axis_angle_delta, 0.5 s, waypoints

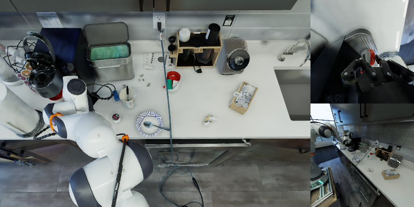R 616 424 119, 25 46 -85, -88 48 0, 44. Camera 143 -49 1061, 45 2 -89, 3 -100 0

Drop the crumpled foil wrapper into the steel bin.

position: -4.6 -21.4 2.3; rotation: -0.14 0.56 -0.82 23.1
